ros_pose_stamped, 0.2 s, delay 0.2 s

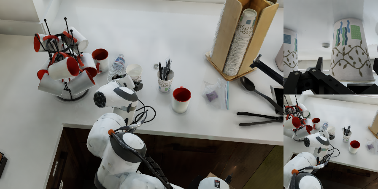R 663 -415 83, 18 -83 -52, 98 21 0, 88. Camera 19 321 1245, 37 -47 -80, -78 -62 0
pose: {position: {x: 0.6627, y: -0.4147, z: 0.0828}, orientation: {x: 0.549, y: 0.678, z: -0.306, w: 0.382}}
gripper: {position: 0.0875}

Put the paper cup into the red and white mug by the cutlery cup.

pose: {position: {x: 0.6755, y: -0.4405, z: 0.0714}, orientation: {x: 0.544, y: 0.684, z: -0.304, w: 0.380}}
gripper: {position: 0.0880}
